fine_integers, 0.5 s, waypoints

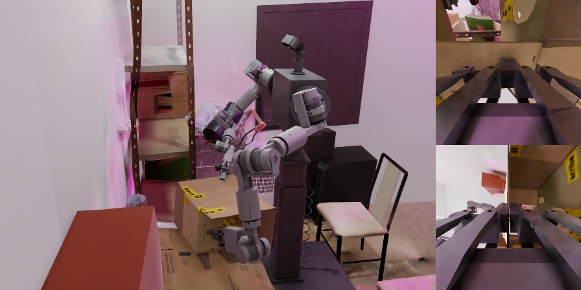R 318 140 286, 25 97 -5, 12 -8 -99, 2. L 381 436 175, 38 -84 -39, -8 40 -91, 0. Camera 514 1774 1060, -10 -93 -34, -99 11 0
31806,13981,28574,-16264,972,-3038,241,38058,43555,17459,-3934,23796,-15369,0

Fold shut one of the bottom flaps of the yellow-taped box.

31856,13929,28337,-16321,947,-3075,0,38236,41980,18164,-3904,23777,-15371,0
